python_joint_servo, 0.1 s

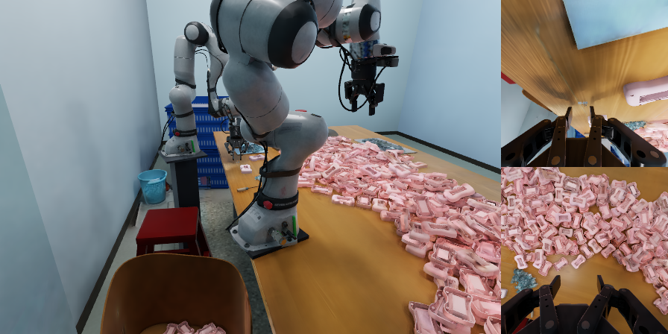R joints 33 -55 -23 -149 -22 106 23, 339 -469 359, 18 0 -98, -2 -100 0, 70. L joints -34 6 -7 -162 -91 140 -18, 177 171 25, -29 -60 -75, 89 -45 1, 36. Camera -464 -1113 527, 46 81 -36, 87 -49 0
right.servo_j([0.571, -0.952, -0.396, -2.607, -0.384, 1.842, 0.395])
right.gripper.move(0.070)
left.servo_j([-0.591, 0.111, -0.125, -2.826, -1.588, 2.445, -0.307])
left.gripper.move(0.036)

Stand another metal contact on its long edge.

left.servo_j([-0.592, 0.167, -0.125, -2.791, -1.593, 2.449, -0.292])
left.gripper.move(0.035)
